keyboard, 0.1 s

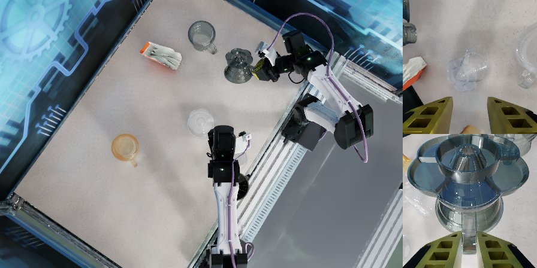R 209 1250 424, -76 65 1, 34 38 86, 13. L 71 1200 173, -2 86 50, 28 49 -83, 37. Camera 1394, 1 99 15, 100 -1 0

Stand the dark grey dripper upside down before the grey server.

R> d4 f11 w7 i3 x13 L> d2 f4 k3 q1 l2
